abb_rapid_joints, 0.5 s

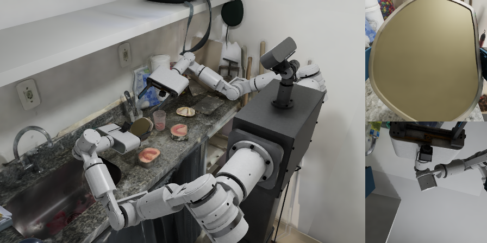R joints -30 95 92 -51 70 97 95, 536 8 311, -4 95 -30, -96 -11 -24, 94. L joints -134 -87 112 -75 -82 75 64, 544 81 203, 6 -96 -28, -99 -3 -11, 87. Camera -210 805 948, 48 -67 -56, -81 -59 0
T_ROB_R: MoveAbsJ [-29.9,94.7,91.6,-50.6,70.0,96.5,94.9], vmax, fine, tool0;
T_ROB_R: g_MoveTo 94.0;
T_ROB_L: MoveAbsJ [-133.5,-86.6,111.5,-75.4,-82.4,75.1,64.4], vmax, fine, tool0;
T_ROB_L: g_MoveTo 87.4;

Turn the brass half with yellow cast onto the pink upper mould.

T_ROB_L: MoveAbsJ [-135.4,-87.3,113.2,-73.3,-80.3,76.3,62.6], vmax, fine, tool0;
T_ROB_L: g_MoveTo 47.0;
